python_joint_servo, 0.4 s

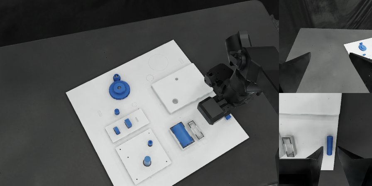R joints -12 121 93 -62 0 -29, 390 -338 40, 0 -1 -100, 29 -96 1, 31. L joints 0 70 74 -44 1 0, 354 252 291, 78 -1 -63, -1 -100 0, 86. Camera 156 -34 759, 43 -11 -90, -26 -97 -1
right.servo_j([-0.218, 2.107, 1.619, -1.079, 0.005, -0.508])
right.gripper.move(0.031)
left.servo_j([0.003, 1.217, 1.300, -0.766, 0.010, 0.008])
left.gripper.move(0.086)

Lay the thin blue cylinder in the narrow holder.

right.servo_j([-0.220, 2.120, 1.588, -1.037, 0.005, -0.504])
right.gripper.move(0.027)
